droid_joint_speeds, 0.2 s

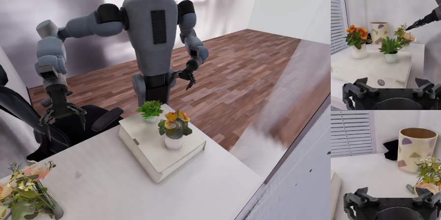R joints -125 36 84 121 69 -24 -1, 421 -482 172, 86 3 -51, 3 -100 0, 103. L joints 111 -62 -38 -142 -12 13 40, 253 31 143, 52 -80 -32, -84 -54 0, 103. Camera 903 -339 592, -71 33 -63, 42 91 0

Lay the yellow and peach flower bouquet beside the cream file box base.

[0.49, -0.37, -0.10, -0.10, 0.87, -0.48, 1.36, 0.00, 0.00, 0.00, 0.00, 0.00, 0.00, 0.00, 0.00, 0.00]
